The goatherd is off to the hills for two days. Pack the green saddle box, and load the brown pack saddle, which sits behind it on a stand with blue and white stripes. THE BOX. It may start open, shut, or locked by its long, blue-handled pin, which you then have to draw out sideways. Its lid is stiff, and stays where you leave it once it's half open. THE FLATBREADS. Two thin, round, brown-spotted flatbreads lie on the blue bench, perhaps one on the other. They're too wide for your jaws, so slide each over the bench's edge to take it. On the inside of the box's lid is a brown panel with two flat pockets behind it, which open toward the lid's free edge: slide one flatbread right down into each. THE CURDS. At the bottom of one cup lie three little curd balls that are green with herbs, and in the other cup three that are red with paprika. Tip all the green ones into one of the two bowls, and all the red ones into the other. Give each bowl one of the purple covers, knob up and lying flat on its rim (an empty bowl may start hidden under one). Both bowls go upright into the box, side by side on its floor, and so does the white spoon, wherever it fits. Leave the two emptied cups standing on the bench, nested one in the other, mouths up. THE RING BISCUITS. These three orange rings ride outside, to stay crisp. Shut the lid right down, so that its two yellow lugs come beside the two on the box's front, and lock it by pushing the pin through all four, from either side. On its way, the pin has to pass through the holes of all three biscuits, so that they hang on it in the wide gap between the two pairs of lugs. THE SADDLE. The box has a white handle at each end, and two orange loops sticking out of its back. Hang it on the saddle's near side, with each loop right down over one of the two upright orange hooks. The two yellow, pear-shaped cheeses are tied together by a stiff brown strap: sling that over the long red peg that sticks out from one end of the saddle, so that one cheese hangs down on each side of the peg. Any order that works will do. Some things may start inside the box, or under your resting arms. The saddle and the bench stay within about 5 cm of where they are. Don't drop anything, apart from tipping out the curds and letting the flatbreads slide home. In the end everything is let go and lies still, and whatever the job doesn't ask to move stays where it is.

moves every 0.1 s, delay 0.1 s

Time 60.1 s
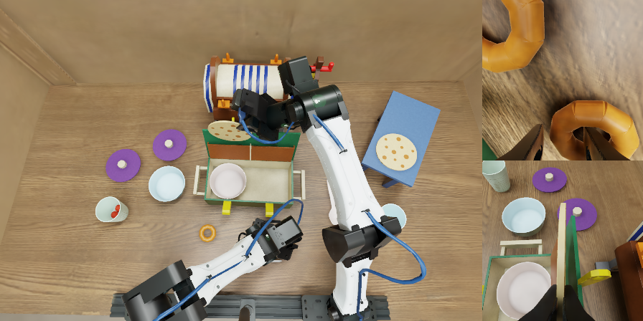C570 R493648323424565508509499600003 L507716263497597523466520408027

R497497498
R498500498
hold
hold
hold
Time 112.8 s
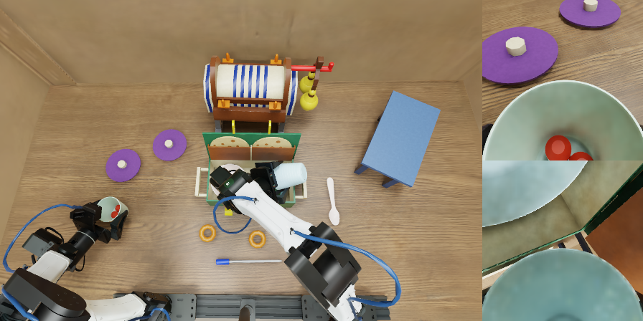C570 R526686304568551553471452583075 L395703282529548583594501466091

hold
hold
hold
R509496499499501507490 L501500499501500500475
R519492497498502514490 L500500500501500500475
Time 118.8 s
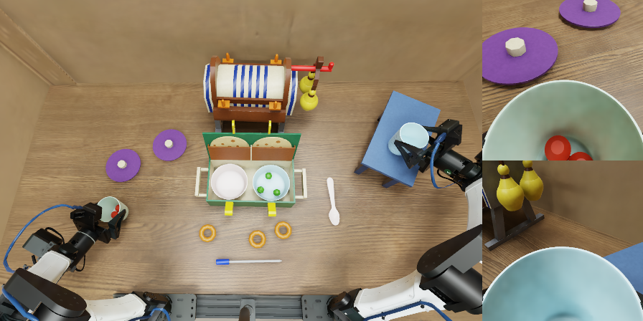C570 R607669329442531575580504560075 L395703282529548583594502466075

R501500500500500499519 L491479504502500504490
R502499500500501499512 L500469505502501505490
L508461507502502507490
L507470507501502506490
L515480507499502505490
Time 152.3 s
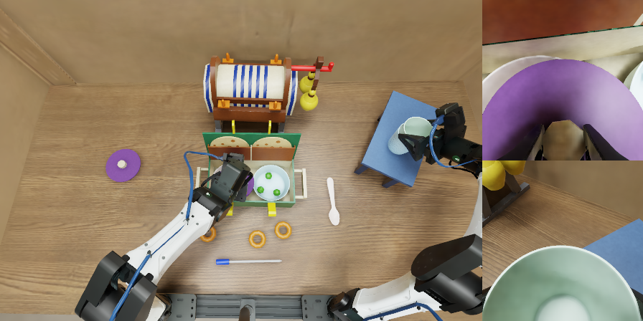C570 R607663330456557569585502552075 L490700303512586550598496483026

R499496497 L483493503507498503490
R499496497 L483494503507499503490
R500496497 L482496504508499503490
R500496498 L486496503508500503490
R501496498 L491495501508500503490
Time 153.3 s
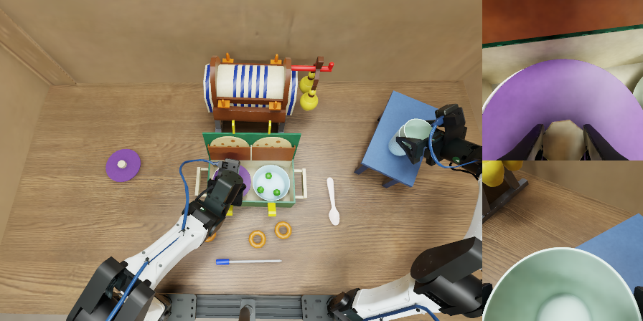C570 R607663329458559569586502551092 L487701304514577562598497482026

R500496502 L493504502501499504490
R500495503 L493504501500499504490
R501496503 L493504501500499504490
R501496502 L493504501500499504490
R500498502 L493504501500499504518
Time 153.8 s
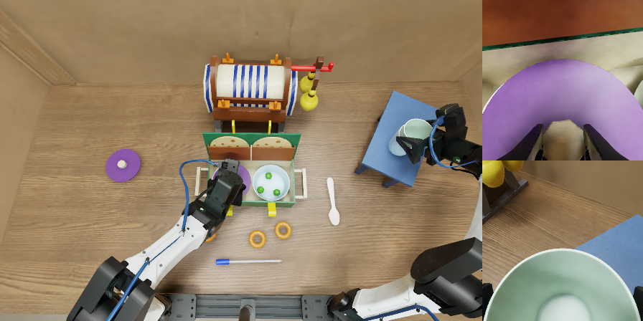C570 R607662329458559569586501551092 L487701304513577563598498482026

L494504501500499504518
L494504500500499503515
L498504499
L499504498
L499504498
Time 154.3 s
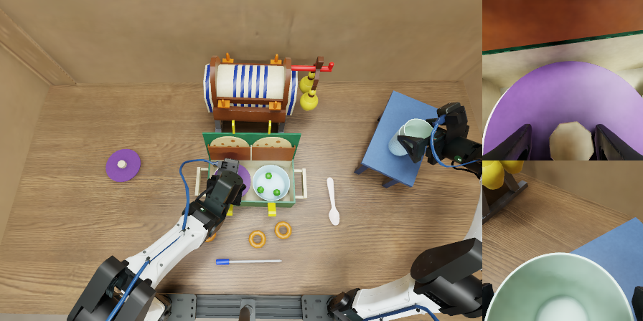C570 R607661329458559570586501551092 L486701305511576564598501483043

R500502500 L500504498
R500502500 L500503498
R500502500 L500503498
R500502500 L500503498
R500502500 L500503498
R500502500 L500503498
R500502500 L500503498
R500502500 L500503498
R500502500 L500503498
R500502500 L500503498
R501502500 L500503498
R500502500 L500503498
R500502500 L500503498
R500502500 L500503498
R500502500 L500503498
L500503498
L500503498
L500503498
L500503498
R502495499501501500500 L500501499
R505488499502501499500 L500499499500500500500
R505486497
R506484495
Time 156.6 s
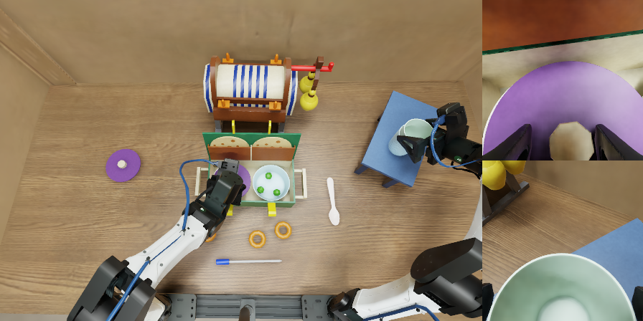C570 R607661329458558569586501551092 L486701305511576564598501483043

R511476488503500497500
R515466482503500496500
R516462484505500494500
R507472477502501495500
R495485467497502498500
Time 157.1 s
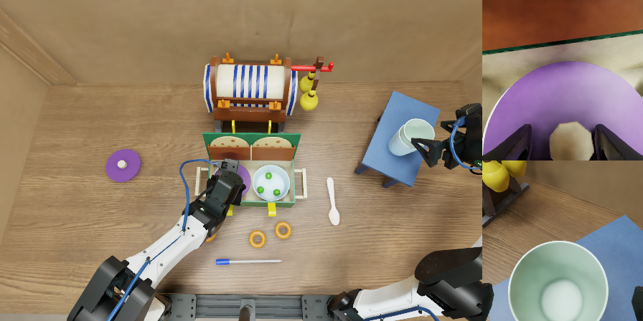C570 R611654324459559569587502550092 L486701305511576564598501483043

R491487468496503498500
R485490468495504495489 L500499500500500500460
R479498467493505494489 L500499499500500500460
R474506464490506495494 L498499500500499501474
R481504473491505495500 L498499500500499501475
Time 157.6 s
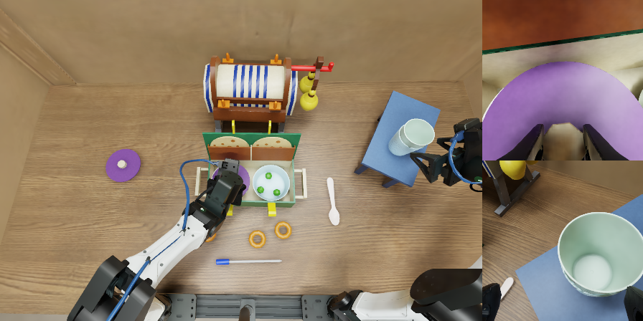C570 R606653312460565565588507547082 L486701305512576564598500482026

R480508476490506494491 L498499500500499501475
R479515473488508494491 L498499500
R475520468486510494500 L499498501
R485511477490509494500 L499498501
R485515480490510494491 L498497501
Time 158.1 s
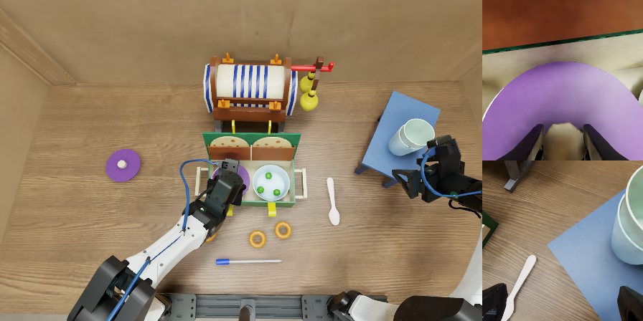C570 R596659302466575557591509541073 L486701305512576564598500482026

R483522481488511493491 L498496502
R476529477485512494500 L498495502
R478530481485513493491 L497500499
R480531484486514492491 L496506497499499501490
R481533486485514492500 L494512494497500502490
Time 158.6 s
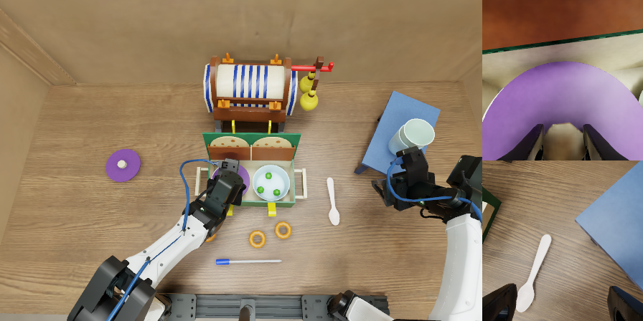C570 R585670296474584547594510533059 L486701305511576564598500482026

R489523488489513493500 L494513494497500503490
R492523490489513492491 L496509496499500502490
R490526491489513492491 L497505498500500501490
R484532490488513492500 L498502499
R490528491489512493500 L498501500500500501490
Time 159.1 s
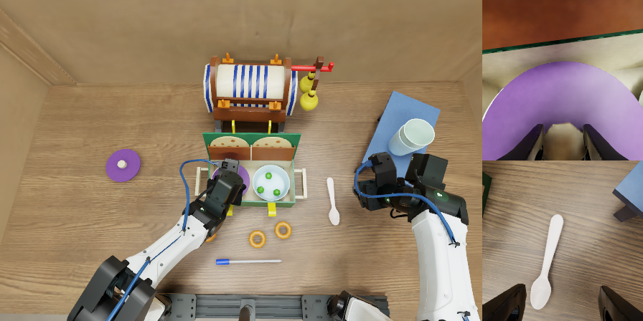C570 R576681294483592534597509523049 L486701305511576564598500482026

R491529491489512492492
R491530492490512492492
R490530491490511492500
R493526491491511493500
R497520493493510493500
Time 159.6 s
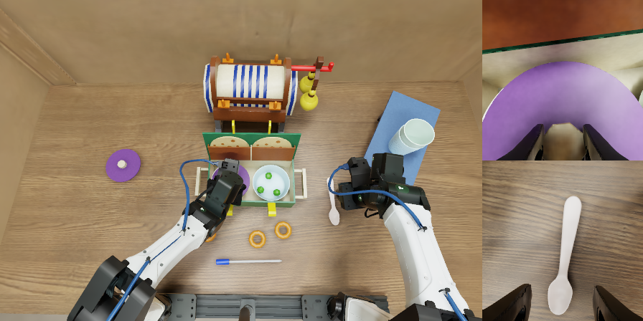C570 R568692292490597523599507515041 L486701305511576564598500482026

R500517495495509494500
R503515497497507494500
R504514497498506495500 L499501500
R504513496499505495500 L499501500
R503512496499504495500
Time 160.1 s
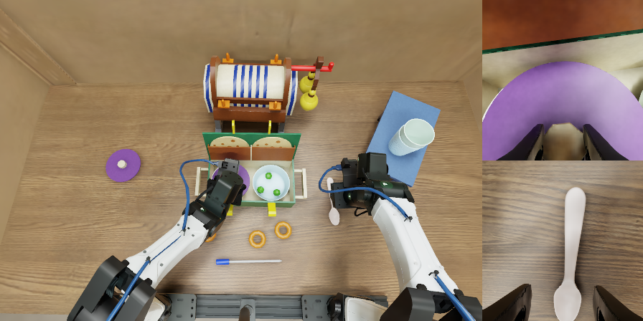C570 R566698292493598519600505508041 L486701305511576564598500482026

R503512496498504495500
R503513497498504496500
R504510496499504496500
R504506495499503496500
R504504495499502496500
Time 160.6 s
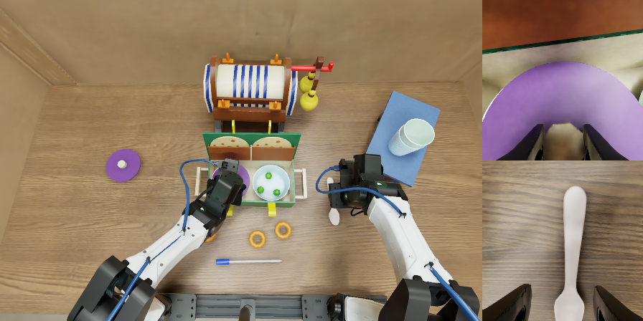C570 R566701293495598518600505505041 L486701305511576564598500482026

R504503496500502496500
R504503496500502496500
R504503496499502496500
R504501497500502496500
R503499499
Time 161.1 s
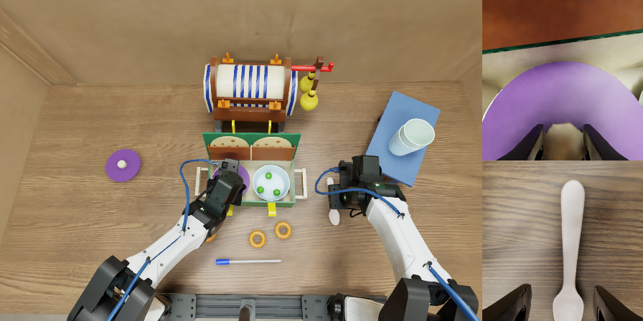C570 R566702292497598517600503504041 L486701305511576564598500482026

R502499499
R501497501
R500497501
R499497501
R499497501
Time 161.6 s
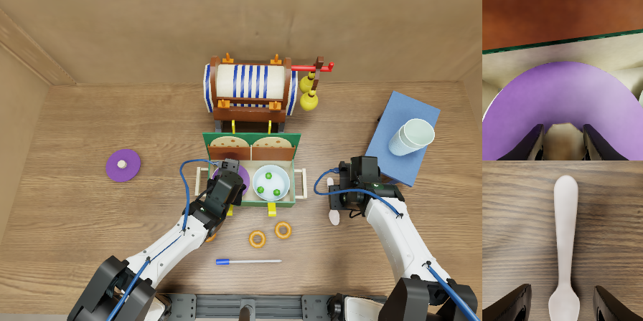C570 R567703291499599517600500503041 L486701305511576564598500482026

R499498501
hold
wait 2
R502514502 L501490503502500499490
R504527503499501501500 L503481506504500498490
R505530500497501501500 L504478507504499497490
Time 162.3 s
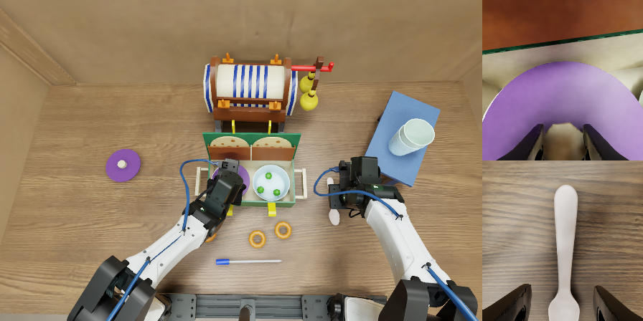C570 R567703293499598521600500503041 L486701305511576564598500482026

R502534497495501501500 L500479507504499497490
R501531499496500501500 L501480508504499495490
R500528500496500501500 L499481508503498495490
R500521498496500501500 L499481508503498494490
R501514496496500501500 L498482507503498494490
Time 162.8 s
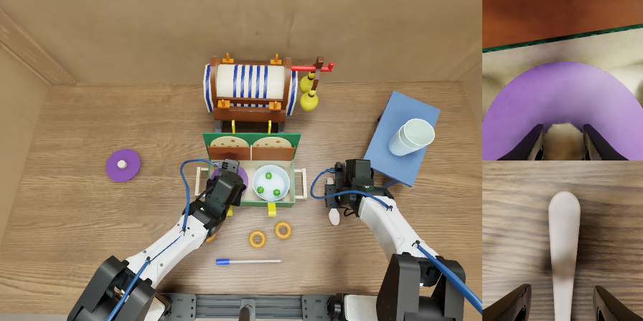C570 R567713295499598521600500503041 L485701305509577563598503482026

R501510496496500501500 L496484506503498495490
R501509496496500501500 L496488506502498495490
R501509496497500501500 L495491505501498496490
R502509497497500501500 L495494505501497496490
R501507497 L495494505501497496490
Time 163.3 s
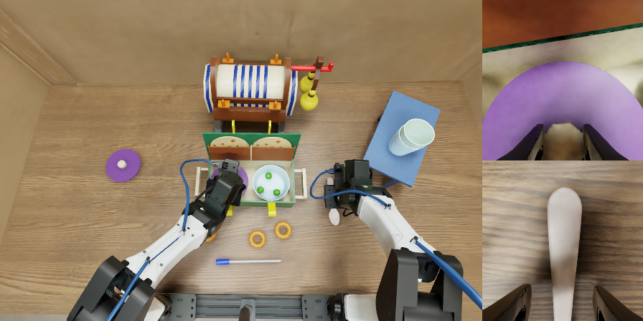C570 R567714294499598520600500503041 L485701305510577563598503481026

R501504499 L495496504500497496490
L495497504500497496490
L495499504500497496490
L495500504500497496490
L496501503500498496490
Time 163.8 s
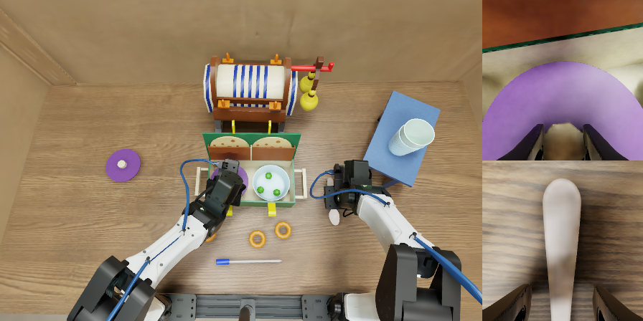C570 R567716294499598518600500503041 L485701305510577563598503481026

L498502503500498497490
L498501502500498497490
L498501502500498497490
L498501502500498497490
L498501502500497496490
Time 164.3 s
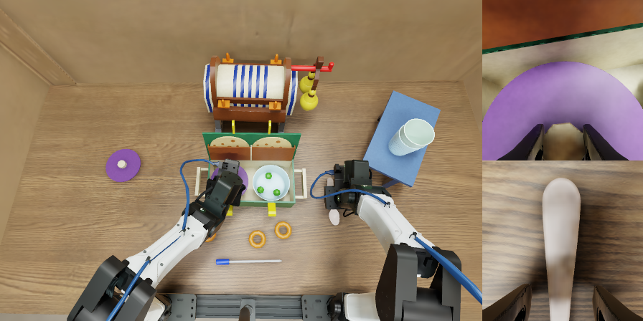C570 R568716294499598518600500503041 L485702305510576564598504481026

L497501502499497496490
L497501502499497496490
L498501502499497496490
L498501502499497496490
L498501502499497496490
L497501502499497496490
L498501502499497496490
L498501502499497496490
L498501502499497496490
R500500501500500500460 L498501502499497496518
R500500501500500500460 L498501502499497496518
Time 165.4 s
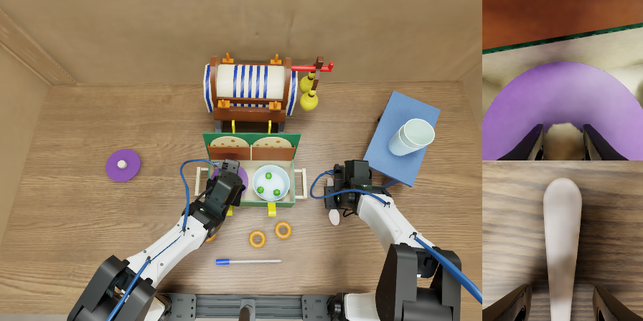C570 R567716294499598518600501503028 L485702305510576564598504481027

R500499501500500500486 L498500502499497496514
R500499501500500500487 L504501500499500495500
R500499501500500500487 L504501500499500495500
R500499501500500500487 L504501500498500495500
L504501500498500495500
L504501500498500495500
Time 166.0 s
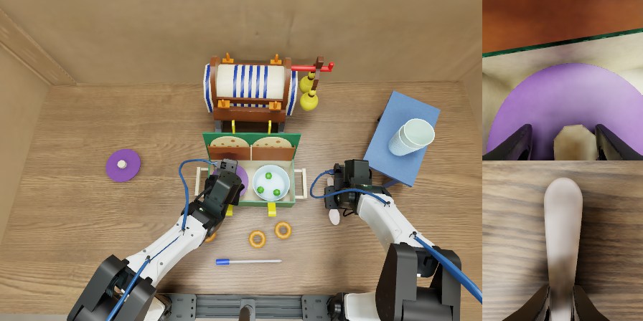C570 R567716294499598518600501503014 L484702306507576565598505483042

L504501500499500495500
L504501500499500495500
L504501500498500495500
L504501500498500495500
L504501500498500495500
L504501500498500495500
L504500500498500495500
L504501500498500495500
L504500500499500495500
L504501500498500495500
L504501500498500495500
L504501500498500495500
L504501500498500495500
L504501500498500495500
L504501500498500495500
L509486499501500493500
L514472499503500492500
L501463494503499492500
L487455489503498492500
L475455496505497491500
L464461503505496493500
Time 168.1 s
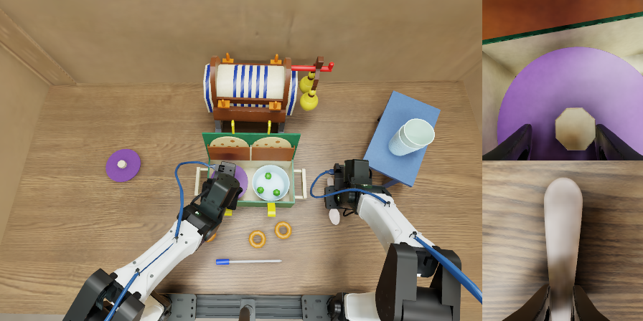C570 R567716294499598518600501503014 L482697301509578562598504481043

L455472507504495496500
L459482506503495499500
L454490505502495501500
L452493505502495501500
L462482509505500497500
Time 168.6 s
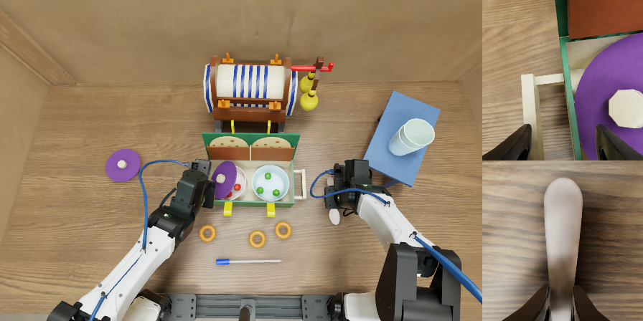C570 R567716294499598518600501503014 L464694301504579561599505486043

L483476510508503494500
L487476510508505492500
L481480509507505492500
L475483510507505491500
L490479512508506491500
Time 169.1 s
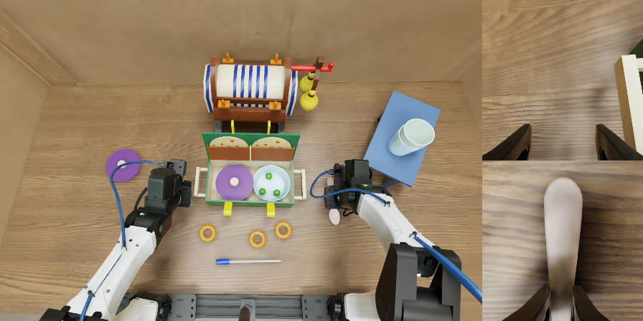C570 R567716294499598518600501503014 L446697300498581558599509491043

L491475516510508490500
L487474520510508490500
L478474523511507491500
L490472524512507491500
L488468526513508492500
